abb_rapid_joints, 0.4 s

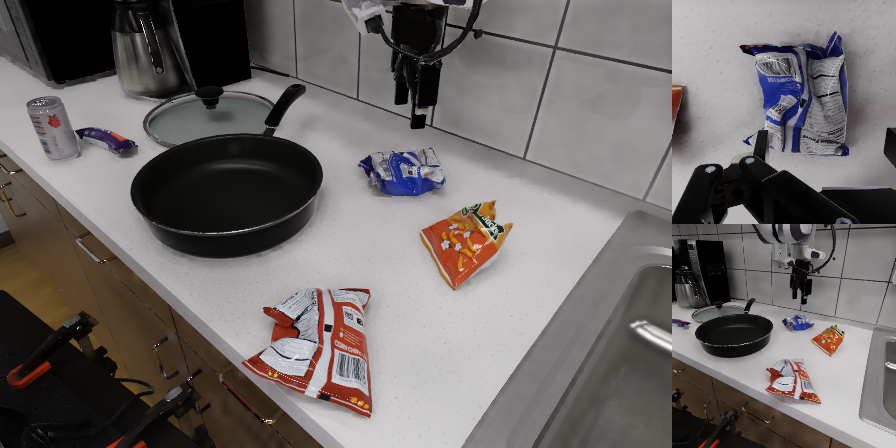R joints -7 33 -6 -88 4 121 30, 688 -137 121, 0 1 -100, 72 70 1, 84. Camera 57 -428 427, 66 45 -60, 56 -83 1
MoveAbsJ [-6.7,32.7,-5.8,-88.0,3.8,121.0,30.2], vmax, fine, tool0;
g_MoveTo 84.2;

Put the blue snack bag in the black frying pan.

MoveAbsJ [-7.1,36.9,-5.7,-89.5,4.4,126.4,30.1], vmax, fine, tool0;
g_MoveTo 68.6;
